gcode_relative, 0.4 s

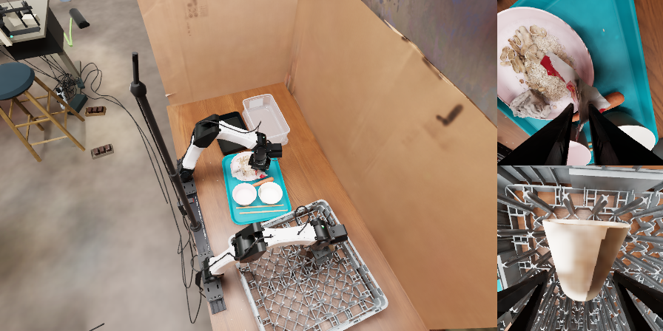R 449 -301 130, 16 2 -99, 13 -99 0, 86. L 367 163 72, 3 5 -100, 82 -58 -1, 23. Camera 91 -505 1277, 16 50 -85, 95 -31 0

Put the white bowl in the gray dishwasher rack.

T1 G91 G1 X-24.5 Y65.7 Z18.5 A2.1 B1.4 C11.6 S64.4
T2 G91 G1 X12.7 Y-2.4 Z66.4 A-1.1 B-3.8 C0.0 S0.0
